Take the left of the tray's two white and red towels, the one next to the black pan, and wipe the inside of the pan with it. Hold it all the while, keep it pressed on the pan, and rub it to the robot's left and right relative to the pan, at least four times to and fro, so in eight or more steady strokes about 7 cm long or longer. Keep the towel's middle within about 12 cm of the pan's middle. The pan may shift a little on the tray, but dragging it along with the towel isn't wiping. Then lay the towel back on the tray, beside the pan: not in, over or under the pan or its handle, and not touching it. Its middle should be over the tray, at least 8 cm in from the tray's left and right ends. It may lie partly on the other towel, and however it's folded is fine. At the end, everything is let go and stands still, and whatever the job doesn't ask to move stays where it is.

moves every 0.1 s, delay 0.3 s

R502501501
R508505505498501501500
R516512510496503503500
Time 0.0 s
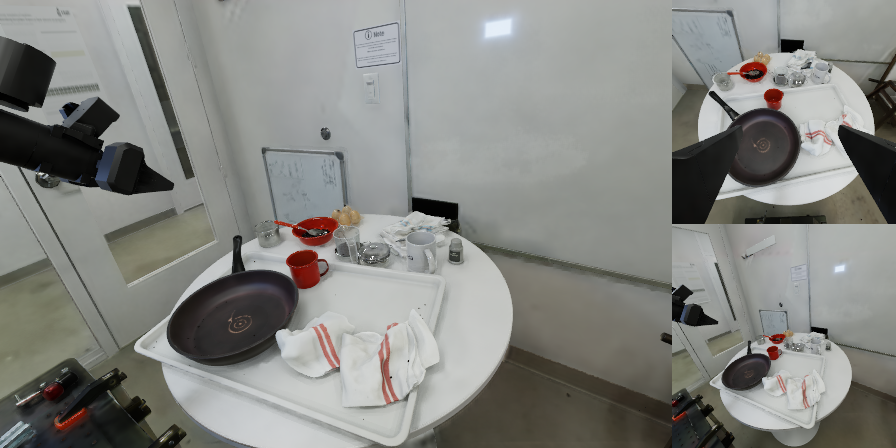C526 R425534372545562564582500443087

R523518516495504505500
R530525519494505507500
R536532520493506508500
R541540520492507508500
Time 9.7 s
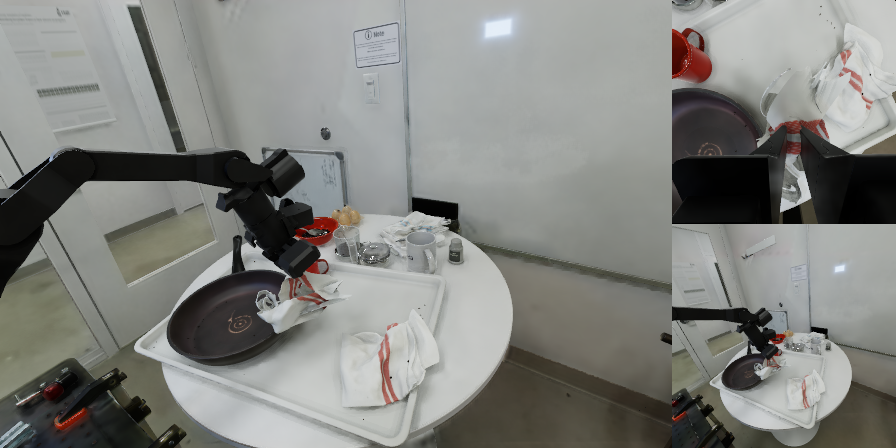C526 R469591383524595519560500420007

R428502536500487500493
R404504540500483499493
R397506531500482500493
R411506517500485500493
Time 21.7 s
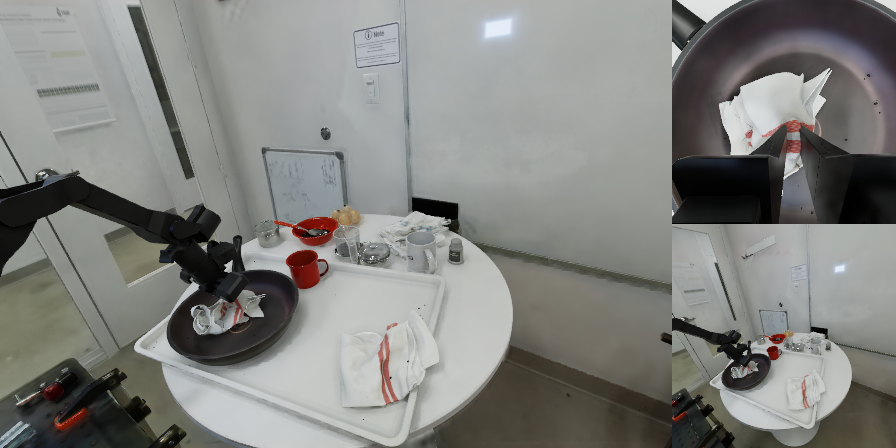C526 R419621411519594529582501443007

R511508485
R511508485
R511508485
R511508485
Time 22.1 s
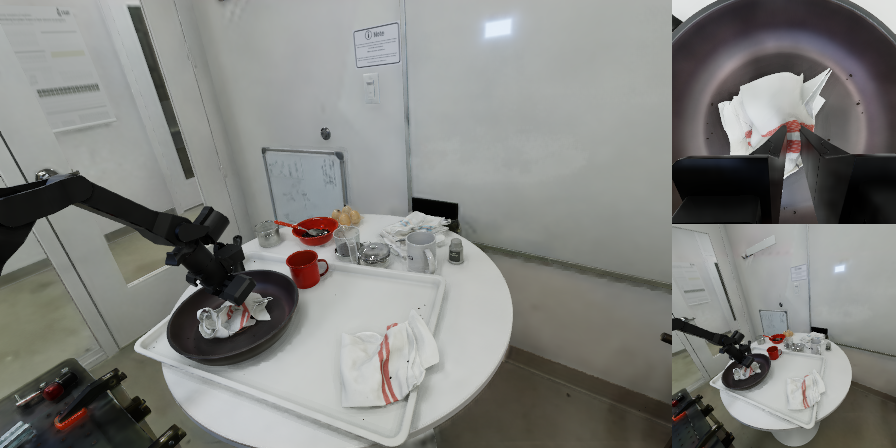C526 R424621407519594529582501443007

R511507486
R512508485
R512507485
R501508492
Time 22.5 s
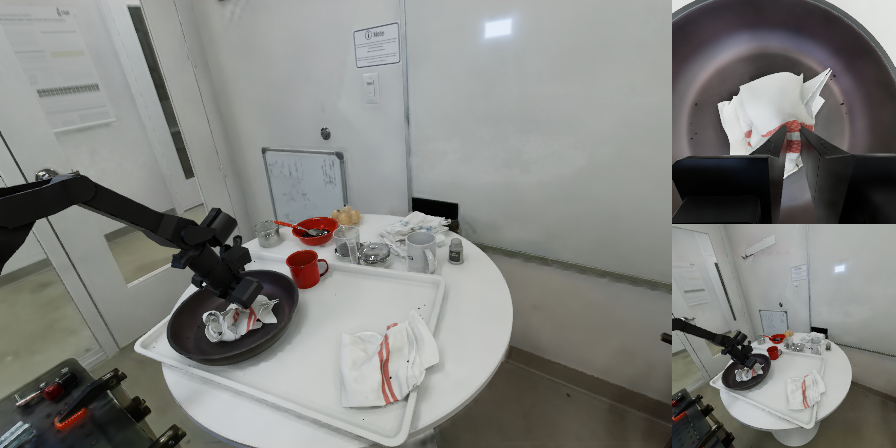C526 R429621404520594529582501443007

R491508499
R486508502
R486506504
R485506505
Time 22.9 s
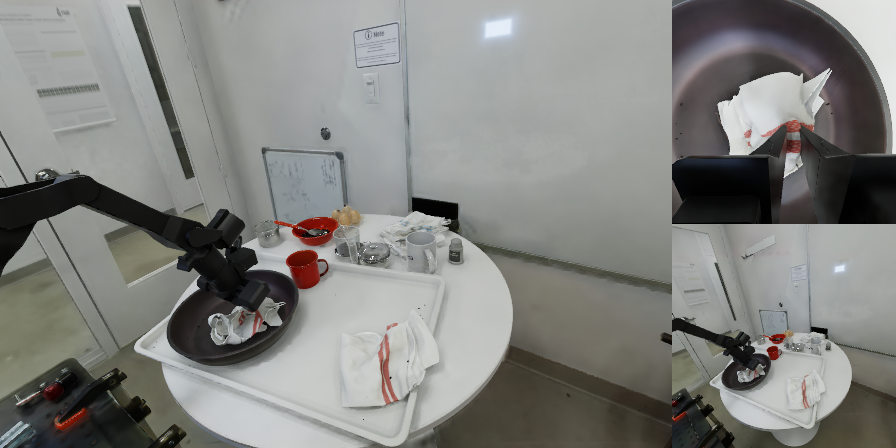C526 R433621401520594529582500443007

R483507506
R484507506
R484507505
R484507505
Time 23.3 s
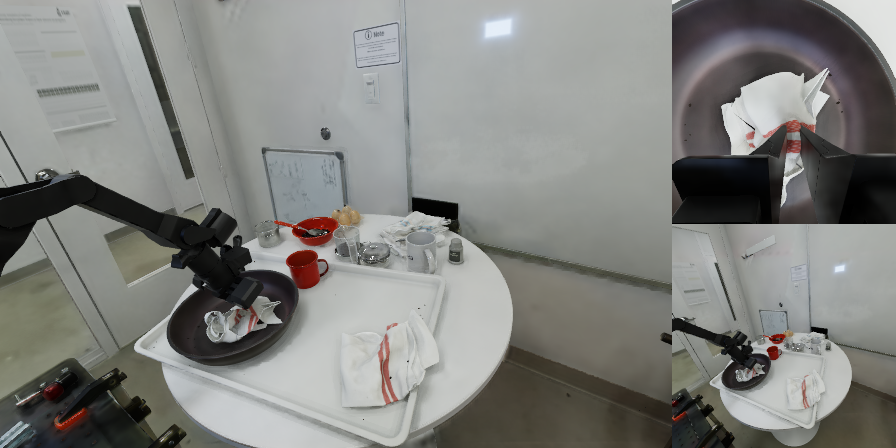C526 R429621404522594527581498442007

R484507505
R483507505
R484508505
R484507506
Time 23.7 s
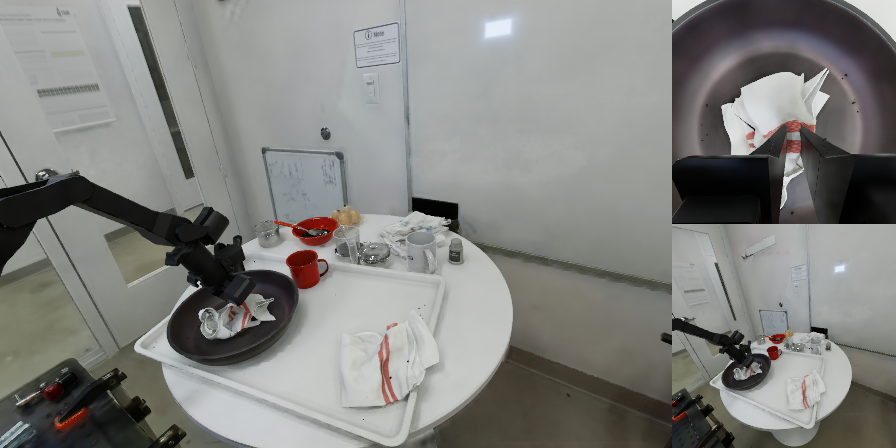C526 R424621407522594528581498442007

R484507505
R483507506
R483507505
R484507505
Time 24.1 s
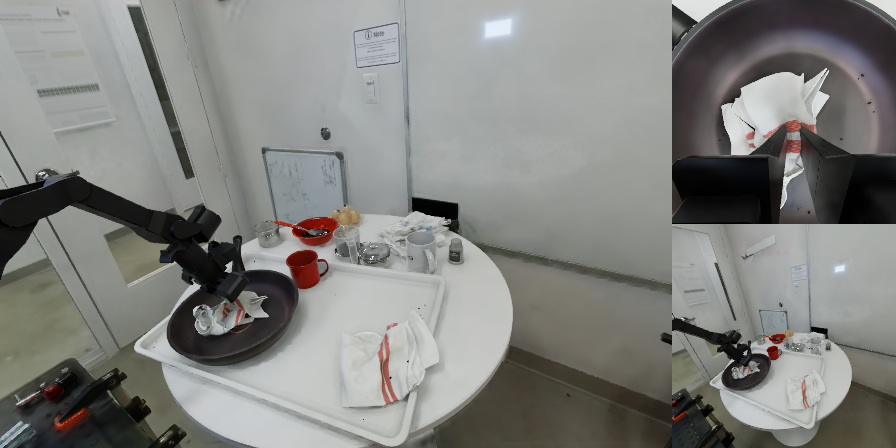C526 R419621411522594528581498442007

R484507505
R495507498
R503508491
R508508487
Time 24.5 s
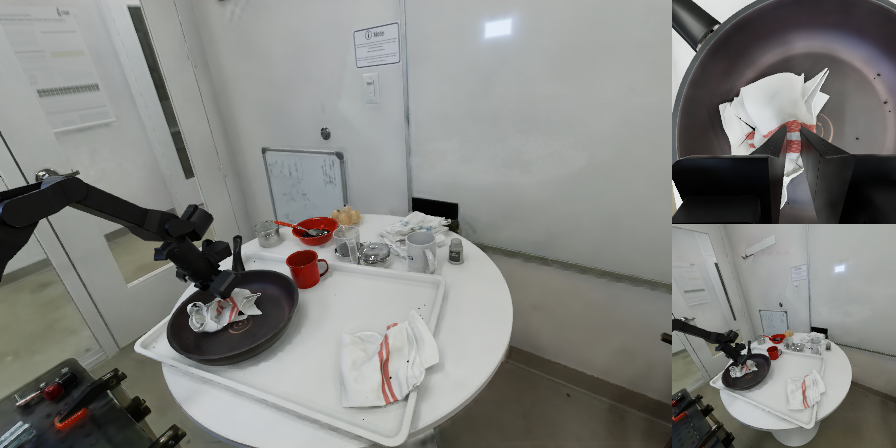C526 R414621414522594528581498442007

R510507487
R512508485
R513508485
R512508485
